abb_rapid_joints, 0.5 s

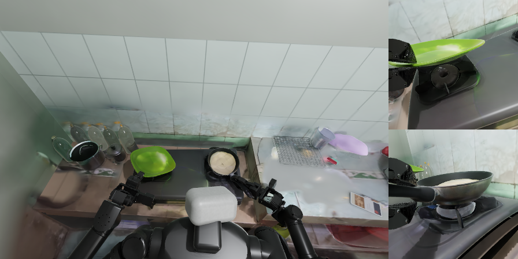R joints 19 -47 -11 -112 -144 42 -22, 410 -192 261, 57 75 -34, -30 -20 -93, 26. L joints 62 45 57 -159 -34 11 -55, 351 350 358, 75 -5 -66, -62 31 -72, 4. Camera -89 49 1310, 64 3 -76, 7 -100 3
T_ROB_R: MoveAbsJ [19.0,-47.1,-10.9,-111.6,-144.1,41.5,-22.2], vmax, fine, tool0;
T_ROB_R: g_MoveTo 25.8;
T_ROB_L: MoveAbsJ [61.7,44.8,57.3,-158.7,-34.5,11.3,-55.2], vmax, fine, tool0;
T_ROB_L: g_MoveTo 3.8;

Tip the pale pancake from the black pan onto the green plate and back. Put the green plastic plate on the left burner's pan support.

T_ROB_R: MoveAbsJ [17.4,-45.5,-11.3,-115.2,-143.5,37.2,-23.8], vmax, fine, tool0;
T_ROB_R: g_MoveTo 0.0;
T_ROB_L: MoveAbsJ [58.4,54.3,56.6,-159.2,-32.3,16.0,-60.6], vmax, fine, tool0;
T_ROB_L: g_MoveTo 0.0;
